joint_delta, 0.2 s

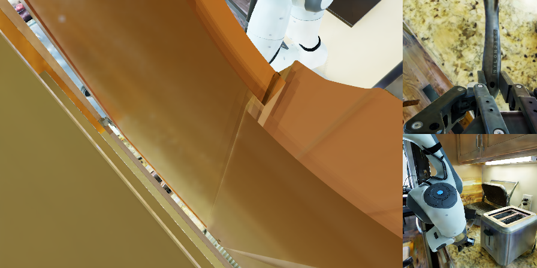R joints 57 -15 -61 -165 67 164 64, 376 30 331, 28 44 -85, 74 -66 -9, 23. Camera 705 218 1484, -25 -25 -93, -72 70 0

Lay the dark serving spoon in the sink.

R487547506540415426552477
